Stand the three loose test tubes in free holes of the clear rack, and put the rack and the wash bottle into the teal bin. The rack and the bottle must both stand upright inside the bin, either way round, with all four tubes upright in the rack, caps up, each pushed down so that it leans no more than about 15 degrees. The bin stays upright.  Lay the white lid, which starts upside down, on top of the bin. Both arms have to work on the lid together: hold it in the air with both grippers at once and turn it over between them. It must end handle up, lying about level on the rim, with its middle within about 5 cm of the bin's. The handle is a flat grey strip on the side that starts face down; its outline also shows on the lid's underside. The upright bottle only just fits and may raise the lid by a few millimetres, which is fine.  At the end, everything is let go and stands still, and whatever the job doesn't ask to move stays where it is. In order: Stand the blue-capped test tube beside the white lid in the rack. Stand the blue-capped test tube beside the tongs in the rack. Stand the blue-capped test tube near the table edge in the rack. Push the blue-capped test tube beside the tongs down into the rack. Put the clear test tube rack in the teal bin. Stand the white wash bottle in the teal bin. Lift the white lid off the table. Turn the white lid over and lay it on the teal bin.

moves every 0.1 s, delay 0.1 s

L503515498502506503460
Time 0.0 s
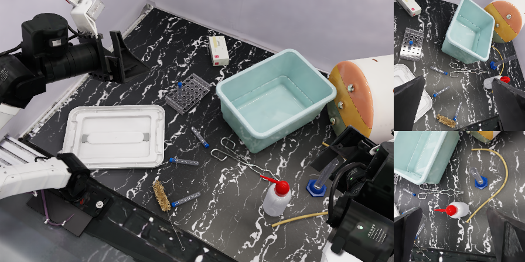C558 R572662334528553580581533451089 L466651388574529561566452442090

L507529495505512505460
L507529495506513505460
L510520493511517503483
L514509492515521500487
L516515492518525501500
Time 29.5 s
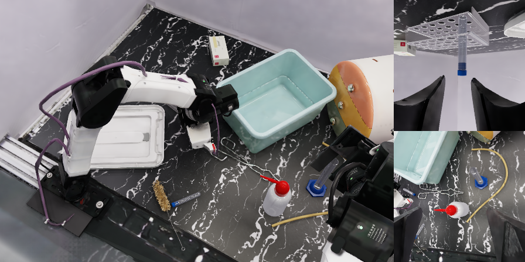C558 R572662334528553580581533451089 L492721417482580557405501469035

L512515457477506496500
L512523456476507497500
L513523459478507497500
L512520463481506497500
L508516472485505499500
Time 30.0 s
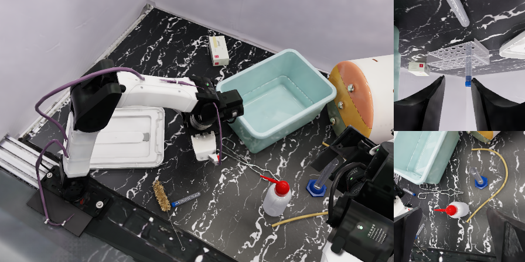C558 R572662334528553580581533451089 L498724404491591540403501476035

L507515476487504499500
L505514479488504500500
L505514480489504500500
L505514481490504500500
L505514483491504501500
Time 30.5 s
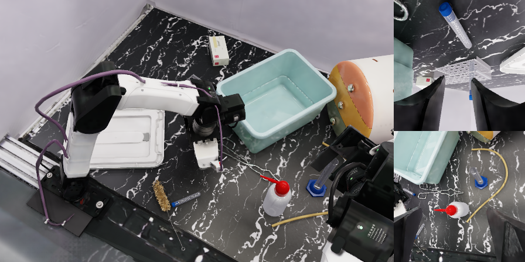C558 R572662334528553580581533451089 L501727398495595530402501479035

L504514484491504501500
L504514485492504501500
L504515485492504501500
L504514486493504501500
L503513488494503501500
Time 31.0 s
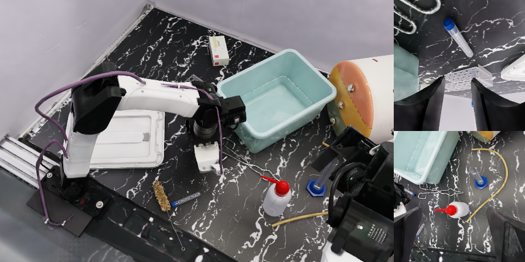C558 R572662334528553580581533451089 L502728395497597525402502482035

L501513490494502502500
L500512492495502502500
L499512493496502502500
L500512493496502502500
L499512493496502503500
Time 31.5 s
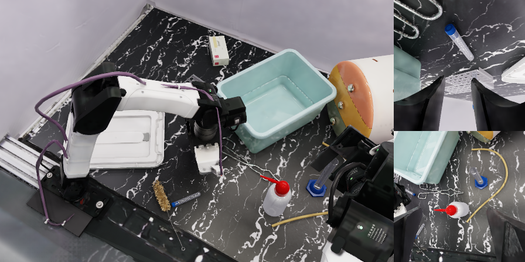C558 R572662334528553580581533451089 L503729394498597523401502483035

L499511494496501503500
L498510495497501502500
L499505497
hold
hold
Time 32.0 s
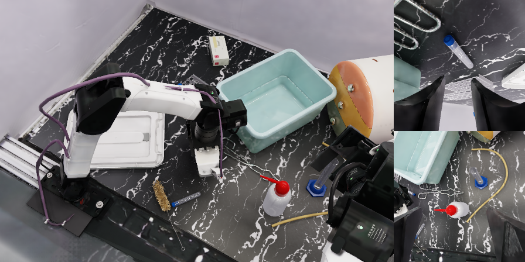C558 R572662334528553580581533451089 L503732392496598519401499484035

hold
L498500500
hold
hold
L500498501
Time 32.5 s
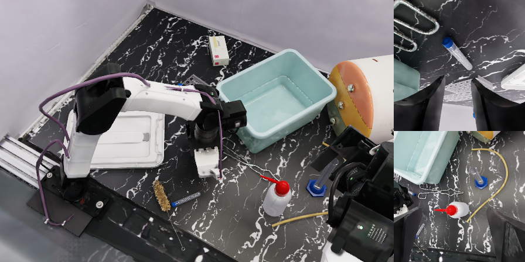C558 R572662334528553580581533451089 L502732392496598519401499484035

L500498501
L500498501
L500498501
L499507503501498500500
L498514505500497500500
L498519506500496500500
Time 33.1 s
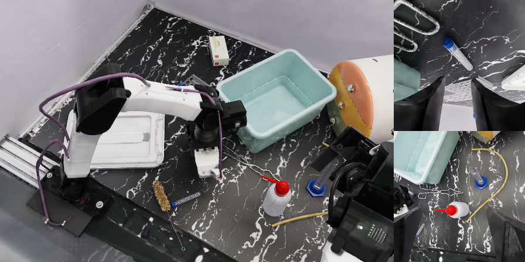C558 R572662334528553580581533451089 L502733392496598519401499484035

L499517506500496500500
L500518505500496500500
L499518506500496501500
L498518506500496501500
L497515505500496501500
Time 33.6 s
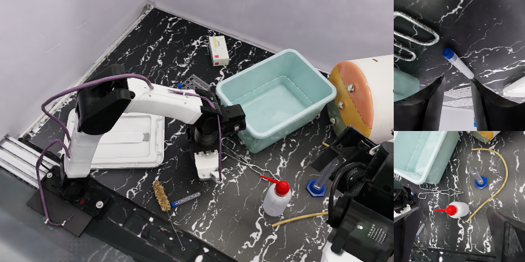C558 R572662334528553580581533451089 L503737392497598519401500484035

L496515505500496501500
L497514506500496501500
L497516506500496501500
L496515506500496502500
L496513506500496502500
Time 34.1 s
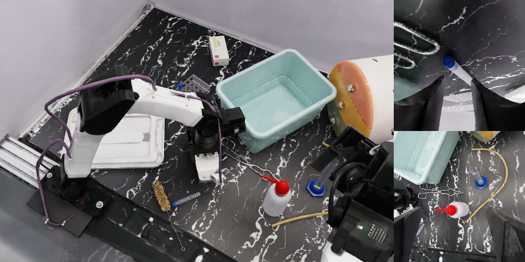C558 R572662334528553580581533451089 L503740392497598519401500484035

L496510506500496502500
L496508505500496501500
L496507506500496501500
L495507505500496501500
L496506505500497502500
